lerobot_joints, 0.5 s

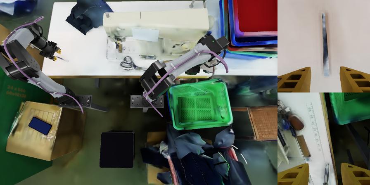R joints -57 87 79 -78 -5 43, 161 -452 171, 10 -1 -99, -98 18 -10, 34. L joints 24 104 71 -56 1 -42, 295 360 53, 1 -1 -100, 92 -40 1, 32. Camera -122 -199 873, 20 2 -98, 1 -100 -2
{"right_j1.pos": -56.9, "right_j2.pos": 87.4, "right_j3.pos": 79.1, "right_j4.pos": -78.1, "right_j5.pos": -4.9, "right_j6.pos": 43.3, "right_grip.pos": 37, "left_j1.pos": 24.2, "left_j2.pos": 104.3, "left_j3.pos": 70.7, "left_j4.pos": -56.2, "left_j5.pos": 0.7, "left_j6.pos": -42.1, "left_grip.pos": 34}

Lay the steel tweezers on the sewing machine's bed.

{"right_j1.pos": -56.9, "right_j2.pos": 87.4, "right_j3.pos": 79.4, "right_j4.pos": -79.5, "right_j5.pos": -4.9, "right_j6.pos": 42.9, "right_grip.pos": 37, "left_j1.pos": 24.2, "left_j2.pos": 104.2, "left_j3.pos": 70.4, "left_j4.pos": -56.0, "left_j5.pos": 0.2, "left_j6.pos": -42.5, "left_grip.pos": 34}
